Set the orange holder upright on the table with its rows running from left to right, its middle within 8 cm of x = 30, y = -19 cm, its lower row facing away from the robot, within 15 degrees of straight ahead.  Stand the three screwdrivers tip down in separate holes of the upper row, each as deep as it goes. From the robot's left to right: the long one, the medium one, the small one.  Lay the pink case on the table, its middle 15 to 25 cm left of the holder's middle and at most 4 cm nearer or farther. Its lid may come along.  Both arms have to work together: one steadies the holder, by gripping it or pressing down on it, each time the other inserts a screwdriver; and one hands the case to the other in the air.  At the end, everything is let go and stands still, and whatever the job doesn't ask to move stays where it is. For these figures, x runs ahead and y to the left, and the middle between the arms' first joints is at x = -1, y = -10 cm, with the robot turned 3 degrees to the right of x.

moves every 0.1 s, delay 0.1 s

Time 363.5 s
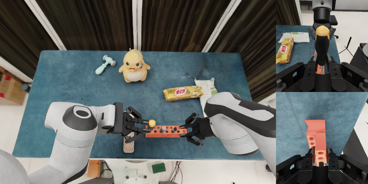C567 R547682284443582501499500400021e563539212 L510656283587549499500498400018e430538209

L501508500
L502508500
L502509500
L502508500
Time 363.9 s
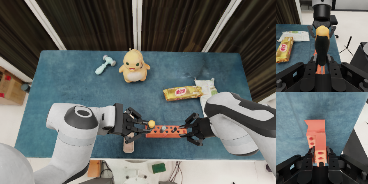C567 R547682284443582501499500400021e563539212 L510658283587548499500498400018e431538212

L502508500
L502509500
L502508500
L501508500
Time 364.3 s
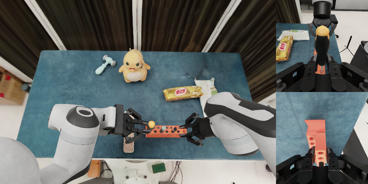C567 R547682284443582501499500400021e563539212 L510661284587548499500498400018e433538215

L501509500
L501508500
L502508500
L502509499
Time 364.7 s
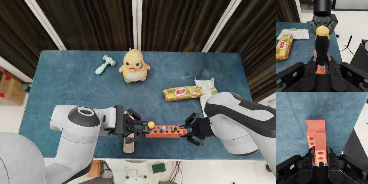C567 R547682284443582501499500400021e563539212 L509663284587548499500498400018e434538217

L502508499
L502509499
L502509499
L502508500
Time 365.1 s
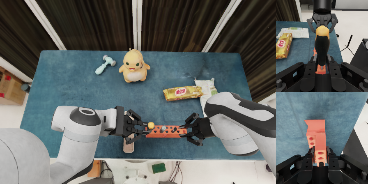C567 R547682284443582501499500400021e563539212 L510666284588548499500499400018e436539220

L501509500
L501509500
L501508499
L502509499
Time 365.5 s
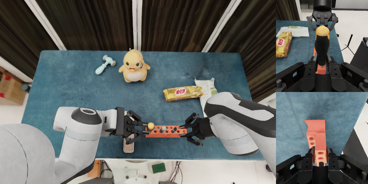C567 R547682284443582501499500400021e563539212 L510668284587548499500499400018e438539222

L502509499
L502508499
L501509499
L501509499
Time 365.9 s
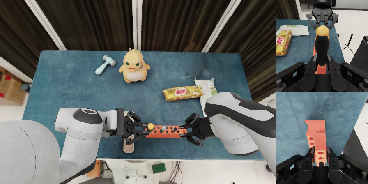C567 R547682284443582501499500400021e563539212 L510671284587548499500499400018e439540225

L501508499
L501509499
L501509499
L501509499
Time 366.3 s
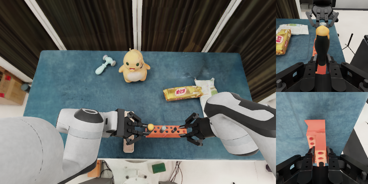C567 R547682284443582501499500400021e563539212 L510673284588548499500499400018e440540227

L500509499
L499509499
L499509499
L499509499
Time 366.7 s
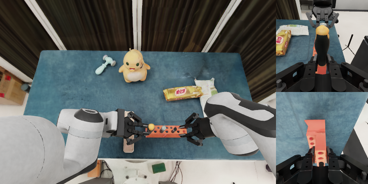C567 R547682284443582501499500400021e563539212 L510673284588547499500499400018e441541227

L499509499
L499509499
L499509499
L499509499
L499506499
L499502499
R499502500500500500527 L499502499500501502534
R499502500500500500527 L499502499500501502534
R499502500500500500526 L499502499500501502533
R499500500500500500518 L498503498500501502524
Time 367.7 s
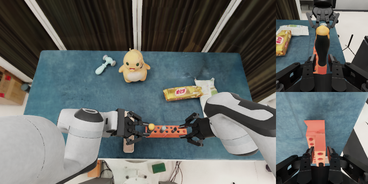C567 R547683283443582500499500400034e562539213 L510673284588547499500499400033e441541227

R499498501501500500509 L498503497500501502515
R499497502 L498503497500501502506
R499497501 L498503497
R499497500 L498503498
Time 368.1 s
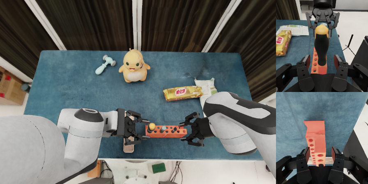C567 R547683283443582500499499400048e562539214 L510673284588547499500499400052e441541227

R500497500 L498502498
R500497499 L499502498
R499497499
R499497499
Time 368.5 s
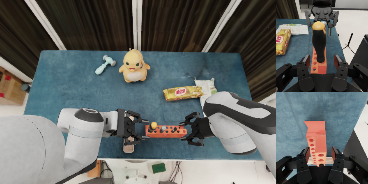C567 R547683284443582500499500400048e562539214 L510673284588548499499499400052e441541227

R499498499
R509486498 L491490498
R518473497 L480479498
R526464496 L470468499
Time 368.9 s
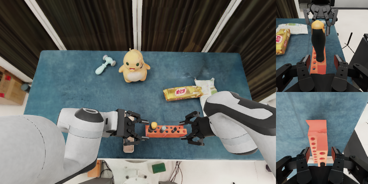C567 R547682285443582501500501400048e563539212 L509674283587549498498499400052e440541227

R529456496 L462457500500497499500
R522465495498502502500 L461453499500496498500
R513477495498501502500 L464453496500496497500
R506489494497501501500 L476464493499497497500
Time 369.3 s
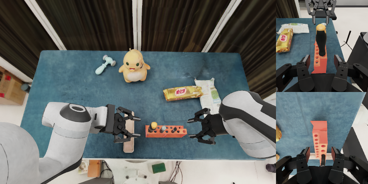C567 R554672285443582503499504400048e565538202 L499666286586551497497500400052e434539219

R503498492495500500500 L488475491499498496500
R502501491495500500500 L497484491498499496500
R502502491495499500500 L500490491497499497500
R503501493496500500500 L501492493497499497500
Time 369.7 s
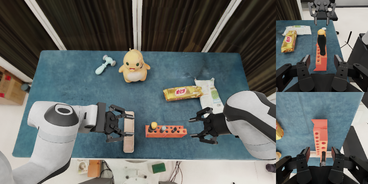C567 R554670285443582503499503400048e566538199 L494661285586551499499501400052e429538210

R503501496 L501492494497499497500
R503500498 L501492495498499497500
R502500500 L501493496499500497500
L500494498
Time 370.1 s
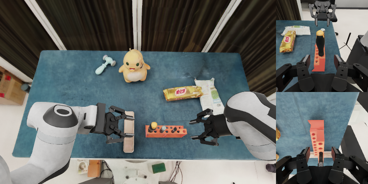C567 R555671283443582501499500400048e566538199 L495660284587550499499499400052e428538209

L500497499
hold
hold
hold
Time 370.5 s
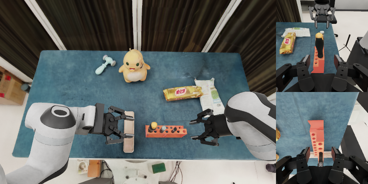C567 R555671283443582501499500400048e566538199 L495658283588548499499499400052e427538208

hold
hold
hold
hold
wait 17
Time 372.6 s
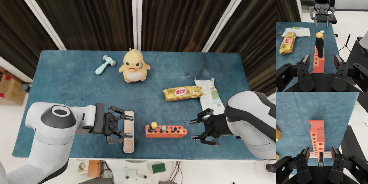C567 R555671283443582501499500400048e566538199 L495659284588548499499499400052e427538209

done
